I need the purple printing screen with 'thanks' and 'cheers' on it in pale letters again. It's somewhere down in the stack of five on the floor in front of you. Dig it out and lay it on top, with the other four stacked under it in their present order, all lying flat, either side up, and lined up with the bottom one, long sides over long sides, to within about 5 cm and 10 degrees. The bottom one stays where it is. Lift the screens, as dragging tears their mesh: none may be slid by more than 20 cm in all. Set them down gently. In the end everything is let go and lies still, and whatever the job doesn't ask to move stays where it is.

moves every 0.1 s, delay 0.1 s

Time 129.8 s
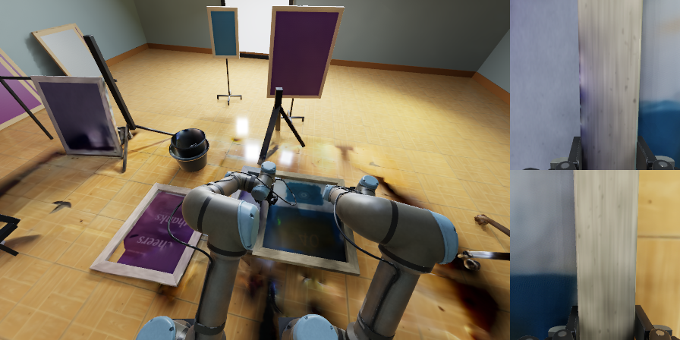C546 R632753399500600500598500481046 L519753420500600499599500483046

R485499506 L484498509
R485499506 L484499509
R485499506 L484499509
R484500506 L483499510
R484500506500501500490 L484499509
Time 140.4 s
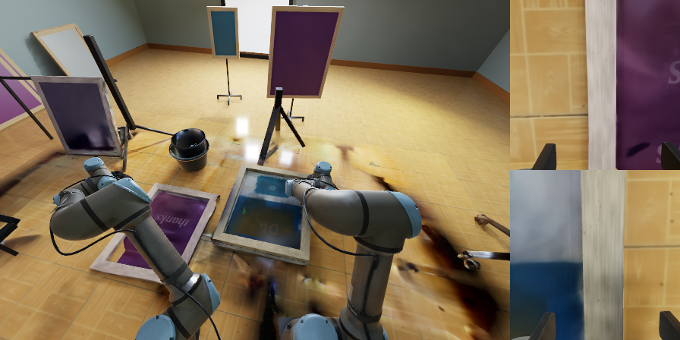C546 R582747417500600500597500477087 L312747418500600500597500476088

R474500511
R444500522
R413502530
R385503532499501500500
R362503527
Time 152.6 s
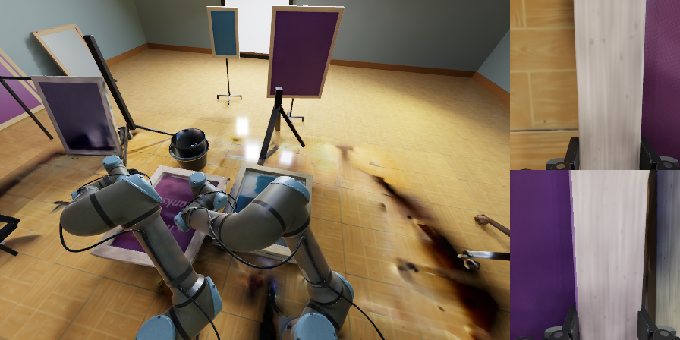C546 R439746395500600500597500475051 L333746421500600500597500477051

R518501503 L516500502
R518501503 L516500502
R519500503 L516499501
R519500503 L516499501
R516500502 L514499501
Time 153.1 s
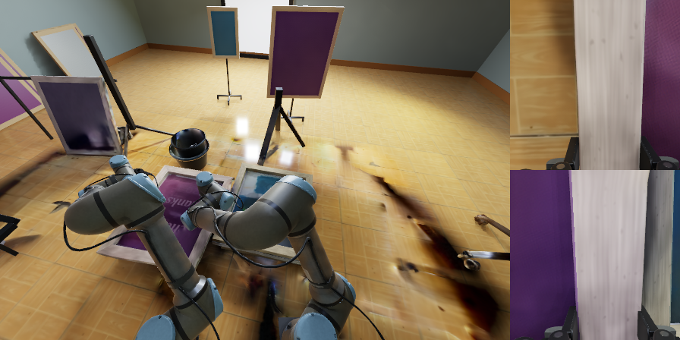C546 R446746396500600500597500475051 L341746422500600500597500477051

R516501503 L514499502
R516501503 L514499502
R518501503 L516500502
R518500503 L516500501
R519500503 L516500502
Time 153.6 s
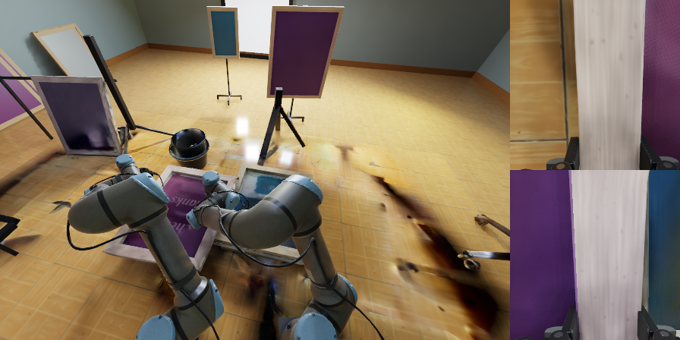C546 R453746397500600500597500475051 L347746423500600500597500477051

R519500503 L516499502
R519501503 L516500502
R516501503 L514499501
R516500503 L514499501
R516500503 L514499501
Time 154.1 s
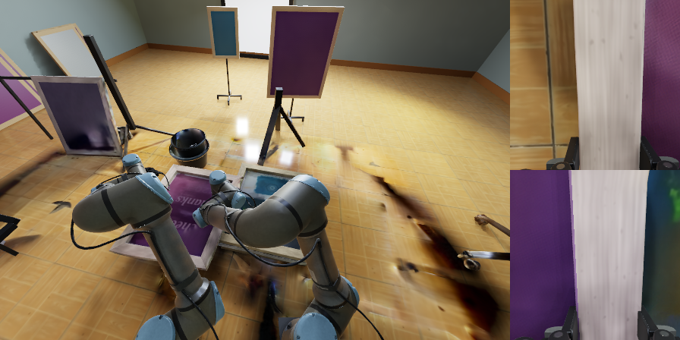C546 R460746398500600500597500475051 L354746425500600500597500477051

R519500503 L516500502
R518501503500500500490 L516500502
R519501503 L517500502
R518500503 L516500501
R518500503 L516500502
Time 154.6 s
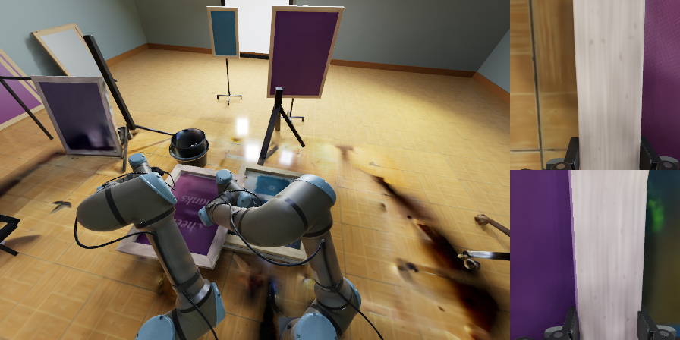C546 R467746400500600500597500475051 L361746426500600500597500477051

R515500502 L513500501
R516500503 L514499502
R516500502 L514499501
R519500503 L516499502
R518501502 L516500501
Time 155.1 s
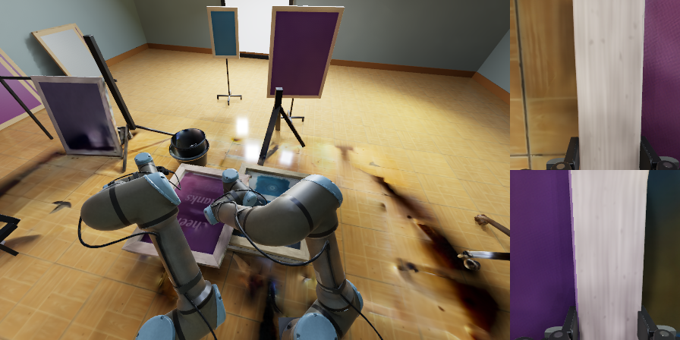C546 R474746401500600500597500475051 L368746427500600500597500477051

R518501503 L516500502
R518501503 L516500502
R518500503 L516500502
R516500502 L514500501
R516500502500499499490 L514500501
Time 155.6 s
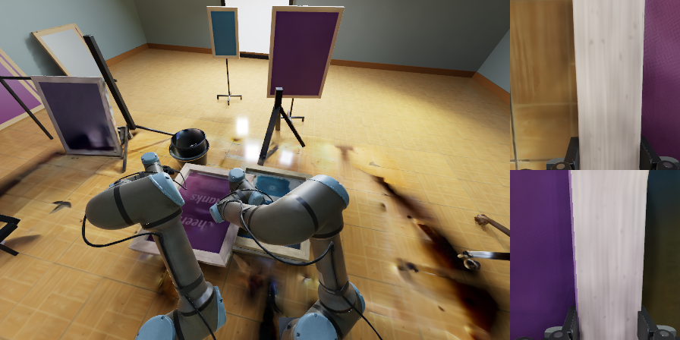C546 R481746402500600500597500475051 L375746428500600500597500477051

R517500503 L515500501
R519500503 L516500502
R518501503 L516500502
R518501503 L516500502
R518501503 L516499501
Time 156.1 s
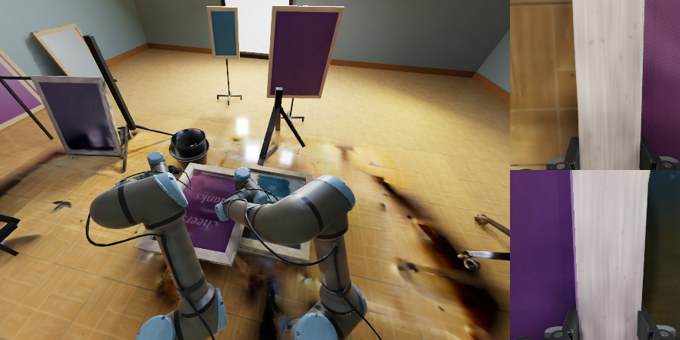C546 R488746403501600500597499476051 L382746429500600500597500477051

R519500502 L517499501500499500490
R516500502 L514499501
R516500502 L514500502
R516501502 L514500502
R519501502 L517500502
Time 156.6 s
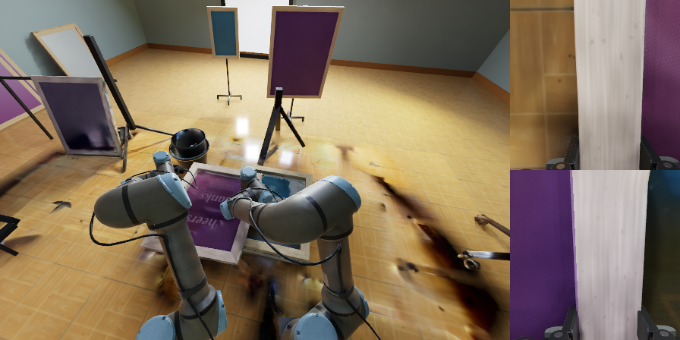C546 R495746405501600500597499476051 L389746430500600500597500477051

R519501503 L517500501
R519500503 L516500502
R518500503 L516500502
R518500502 L516500502
R516501502 L514500501
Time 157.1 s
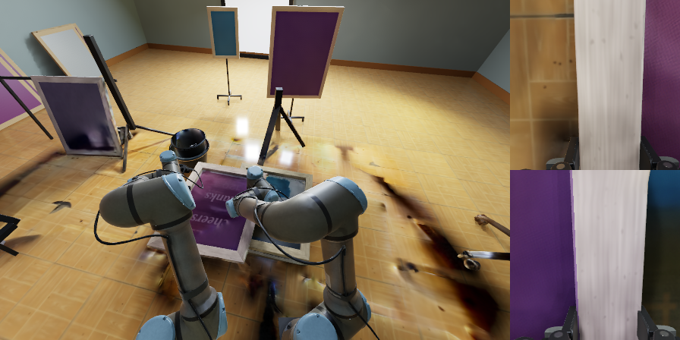C546 R502746406501600500597499476051 L396746432500600500597500478051

R516501502 L514500501
R517501502 L515500501
R519500502 L516500501
R519500502 L516500501
R518500503 L516500501
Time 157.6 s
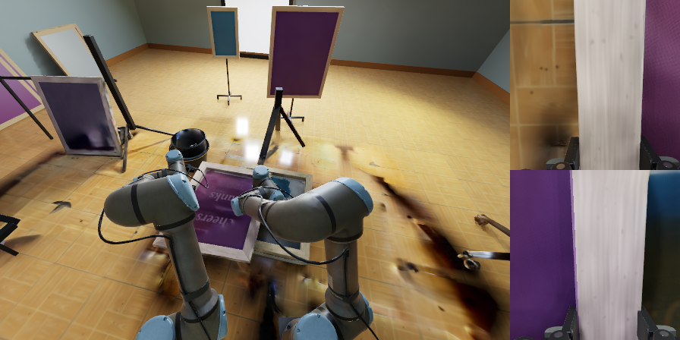C546 R509746407501600500597499476051 L403746433500600500597500478051

R518500503 L516500502
R519500503 L516500502
R516500502 L514500501
R516501502 L514500501
R517501502 L514500501
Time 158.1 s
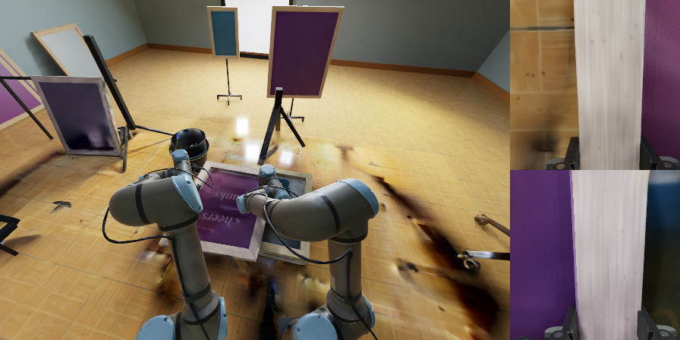C546 R516746408501600500597499476051 L410746434500600500597500478051

R519501503 L517500501
R519500503 L517500502
R518500503 L516501502
R519500503 L516501502
R518501503 L516502501
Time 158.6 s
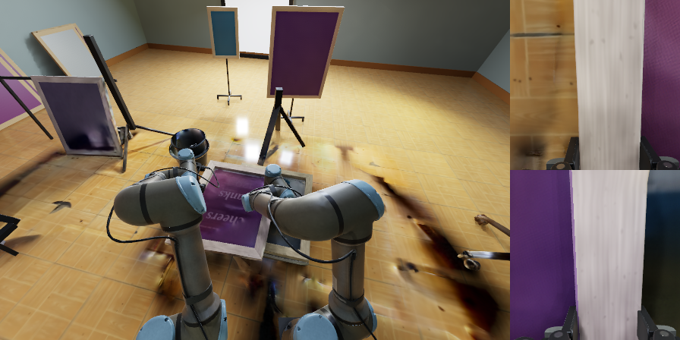C546 R523746410501600500597500476051 L417745435500600500597501478051

R516501503 L514502501
R516501503 L514502501
R517501503 L515502502
R519501503 L516502502
R518501503 L516502501
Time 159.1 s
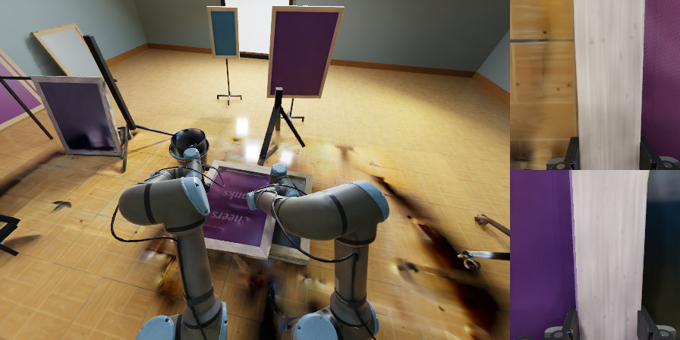C546 R530746411501600500597500476051 L424745436500600501597501478051

R518501503 L516502501
R519501503 L516502501
R519501503 L517502502
R516501503 L514502501
R516501503 L514502501
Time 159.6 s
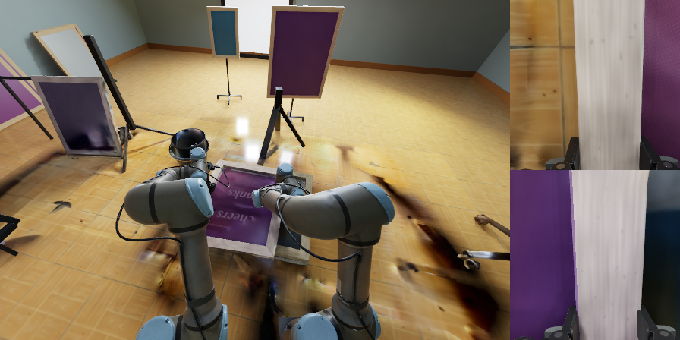C546 R537746412500600500597500476051 L431745437500600501597501478051

R516501503 L514502501
R519501503 L516502501
R519501503 L516502501
R519501503 L516502501
R519501503 L516502502
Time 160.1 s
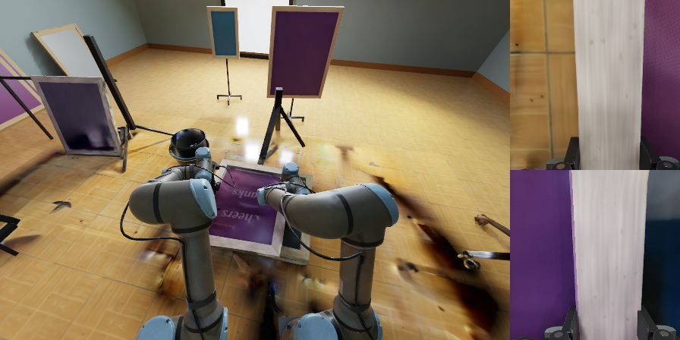C546 R544746413500600500597500476051 L438745438500600501597501478051

R519501503 L516502501
R516501503 L514503501
R516501503 L514503501
R517501503 L514503501
R519501503 L516502501
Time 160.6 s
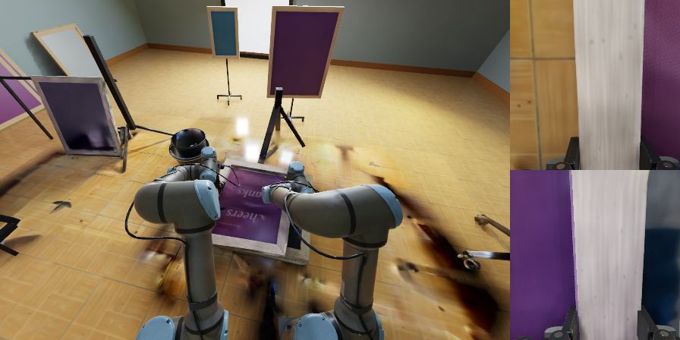C546 R551746414501600500597500476051 L445745439500600501597501478051

R519501503 L516502501
R519501503 L516502501
R519501503499500500490 L516502501
R519501503 L516502501499499500490
R516501503 L514502501
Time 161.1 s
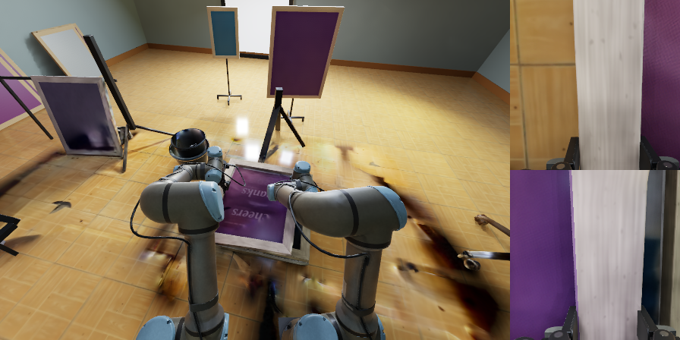C546 R558746416500600500597500476051 L452745440500600501597501478051

R516501503 L514503501
R516501503 L514503501
R519501503 L516503502
R518501503 L516502501
R519501503 L516502501
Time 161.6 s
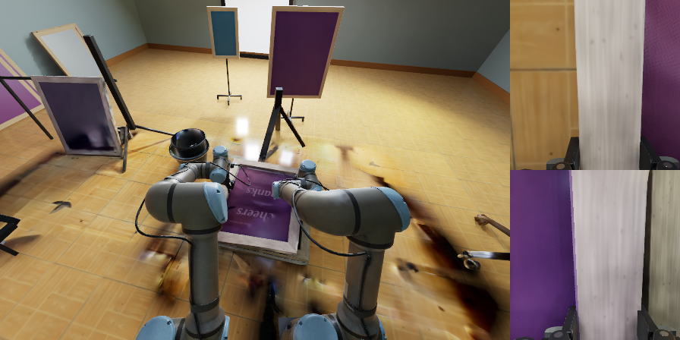C546 R565746417500600499597500476051 L459745442500600500598500478051

R518501503 L516502501
R518502503 L516503501
R515502502 L513503501
R513503502 L511504500
R512503502 L510504500
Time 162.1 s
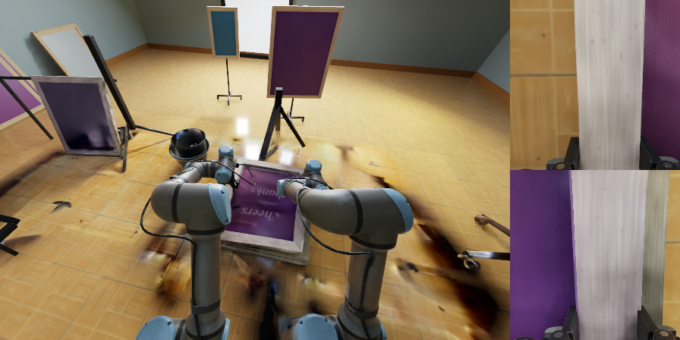C546 R572746418500600499597500476051 L466746443500600500598501478051

R513503502 L510505500
R512503502 L510505501
R511503502 L509505500
R510503502 L507504500
R509503502 L506504500
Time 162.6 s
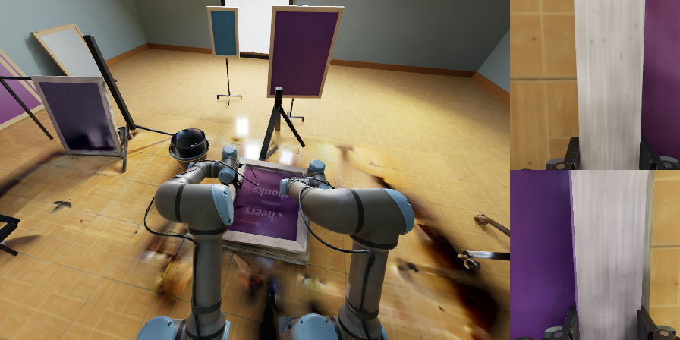C546 R576747419500600499597500476051 L470747443500600500598500478051

R508503502 L506504500
R507503501 L505504500
R505503501 L503505499
R504504501 L501506500
R503505501 L500507499
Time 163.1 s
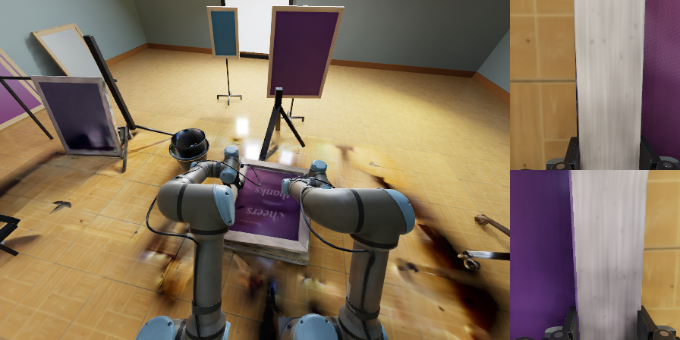C546 R578748419500600499597500476051 L472747444500600500598500478051

R503506501 L500507499
R502505501 L500506499
R502505500 L500506499
R502504500 L500506499
R503505500 L500506499
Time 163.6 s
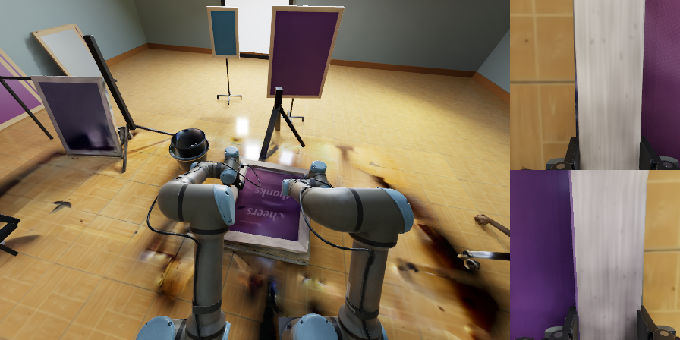C546 R578749420500600500597500476051 L472749444500600500598500479051

R503505500 L500506499
R503505500 L500506498
R502504500 L500506499
R502504500 L500506498
R502504500 L500506499
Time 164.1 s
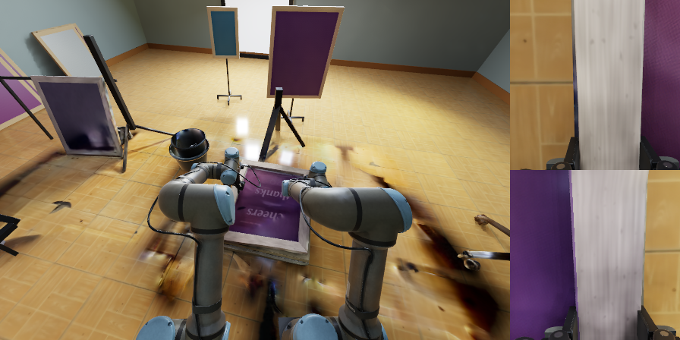C546 R579751420500600499597500476051 L472750444500600500598500479051

R502504500 L500505499
R502505500 L500506499
R503504500 L500505499
R502504500 L500505499
R502502500 L500503499
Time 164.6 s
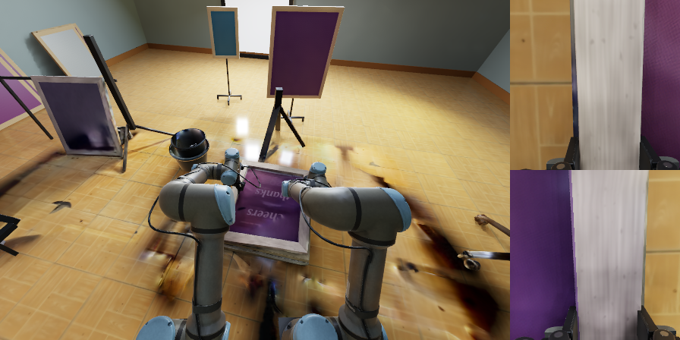C546 R579752420500600499597499476051 L473751444500600500598500479051

R502502500 L500503498
R502502500 L500503498
R502502500 L500503498
R502502500 L500503499
R502502500 L500502499
R502502500 L500502499
R501502500
R501502500
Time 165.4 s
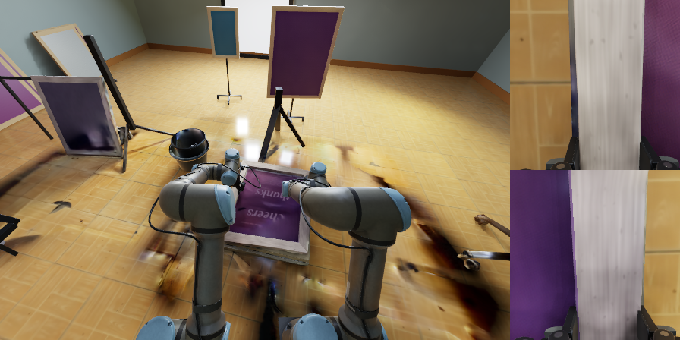C546 R579752420500600500597499476051 L473752444500600500598500479051

R501502500
R501502500
R501502500
R501502500500499500537 L500500500500500500537
R501502500500499500537 L500500500500500500537
R501502500500500500537 L500500500500500500537
R501502499500501500529 L500499500500500499528
R501501499500500500517 L500499500500500499516
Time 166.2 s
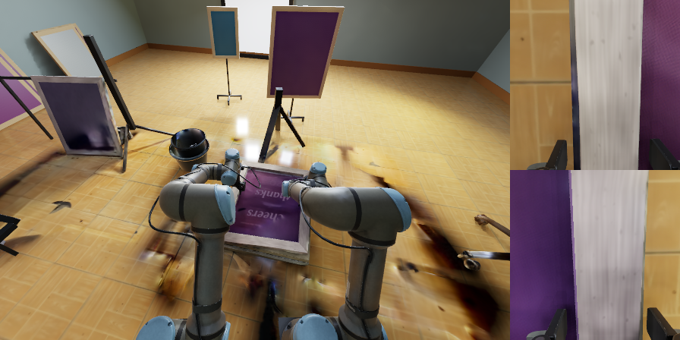C546 R579752420500600500597500477076 L473752444499600500598501478078

R501500499500499500505
R500494500 L500492501
R500488500 L500486501
R500482501 L500481501
R500480502 L500481501
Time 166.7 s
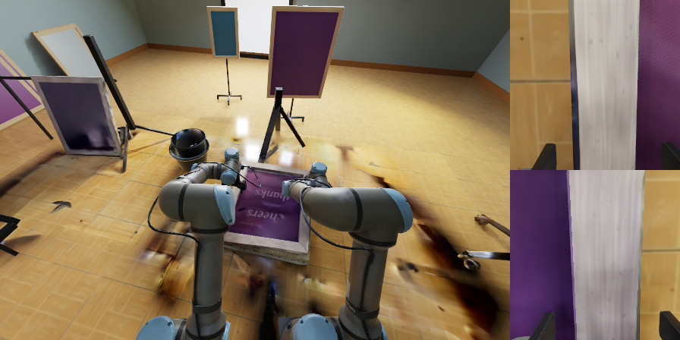C546 R579750419500600499597499477087 L473750443500600499598500478088

R500481502 L500481501
R500481502 L500481501
R500481501 L500481501
R500481501 L500481501
R500481501 L500481501
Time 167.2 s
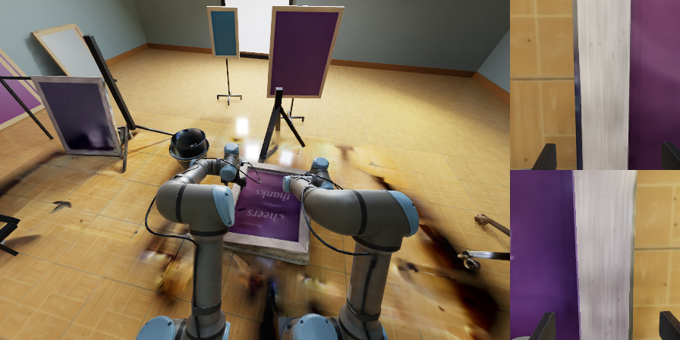C546 R579743419500600499597499477087 L473743443500600499598500478088

R500481502 L500481501
R500481502 L500481501
R500481502 L500481501
R500481501 L500481501
R500481501 L500481501
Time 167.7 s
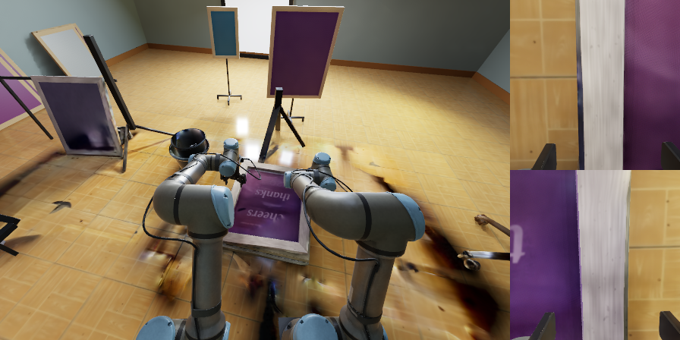C546 R579735419500600499597499477087 L473735443500600499598500478088

R500487501 L500487501
R500493502 L500493501
R500498501 L500498501
R500498501 L500498501
R500498501 L500498501
R500498501
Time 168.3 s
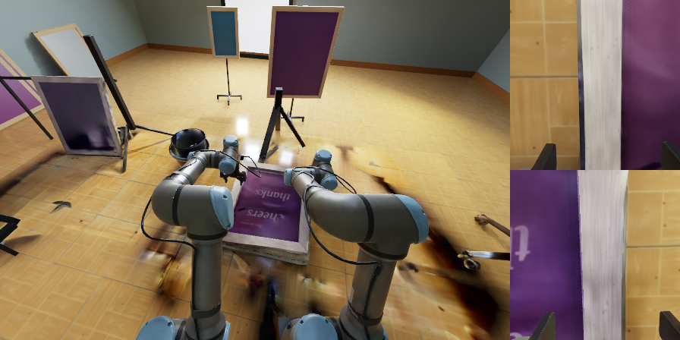C546 R579732419500600499597499477087 L473731443500600500598500478088

hold
hold
hold
hold
hold
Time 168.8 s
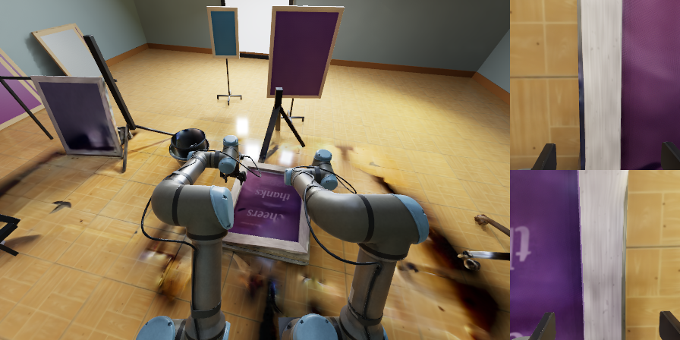C546 R579731420500600500597499477087 L473731444500600500598500478088

hold
hold
hold
hold
hold
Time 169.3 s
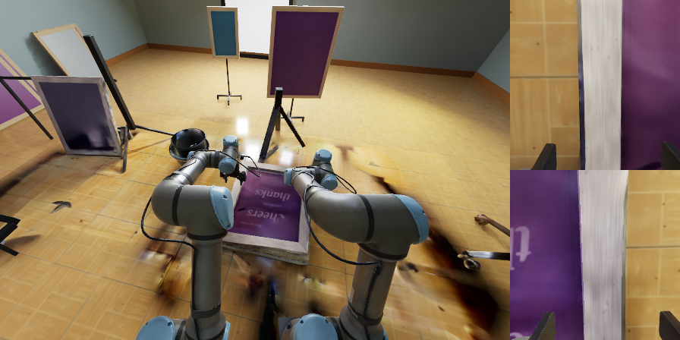C546 R579731420500600500597499477087 L473731444500600500598500478088

hold
hold
hold
hold
hold
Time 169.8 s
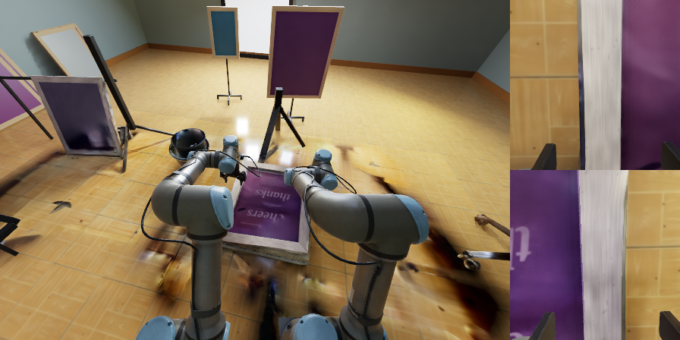C546 R579731420500600500597499477087 L473731444500600500598500478088

done
